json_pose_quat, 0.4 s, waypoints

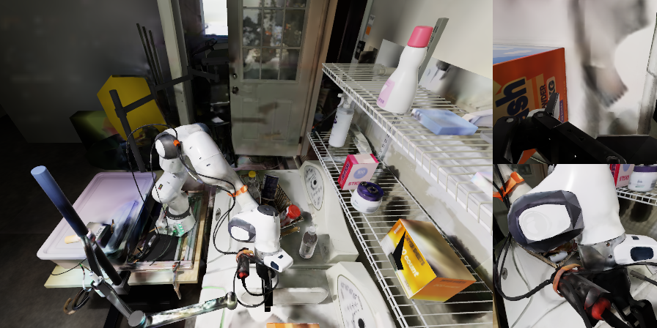R 415 -514 125, -2 -46 -89, 3 89 -46, 84. Camera 333 -837 1004, 3 78 -63, 100 -4 0
{"arm": {"position": [0.415, -0.514, 0.125], "rotation": [0.005, -0.015, -0.971, 0.239], "gripper": 0.084}}

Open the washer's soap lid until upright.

{"arm": {"position": [0.418, -0.517, 0.123], "rotation": [0.008, -0.015, -0.971, 0.239], "gripper": 0.083}}
